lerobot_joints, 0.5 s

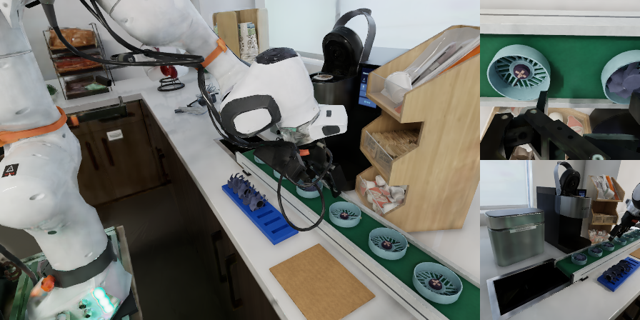R joints -12 0 -5 -144 18 165 -30, 527 -167 88, 37 -4 -93, 7 100 -1, 80. Camera 95 -566 488, 41 77 -48, 85 -52 -10
{"j1.pos": -11.9, "j2.pos": 0.4, "j3.pos": -5.2, "j4.pos": -143.6, "j5.pos": 17.6, "j6.pos": 165.4, "j7.pos": -29.9, "grip.pos": 95}

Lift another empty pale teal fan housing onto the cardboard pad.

{"j1.pos": -17.4, "j2.pos": 5.2, "j3.pos": -7.3, "j4.pos": -137.4, "j5.pos": 27.0, "j6.pos": 162.1, "j7.pos": -46.2, "grip.pos": 95}
